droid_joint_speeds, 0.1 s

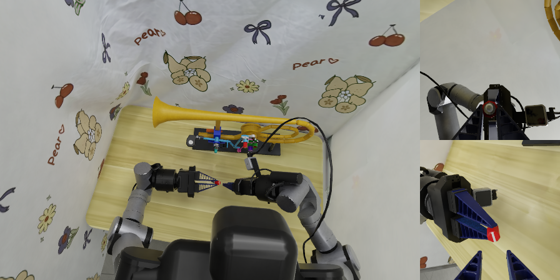R joints -22 -31 18 -124 -61 75 -60, 338 -1 201, 28 72 -63, 35 -69 -63, 26. L joints -29 23 -9 -48 119 90 51, 350 44 163, 4 -100 -2, 89 3 45, 15. Camera 20 56 1292, 41 2 -91, 7 -100 1

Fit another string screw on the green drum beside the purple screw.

[0.00, 0.00, 0.00, 0.00, 0.00, 0.00, 0.00, 0.75, 0.03, -0.03, 0.00, -0.03, 0.00, -0.02, 0.00, 1.00]
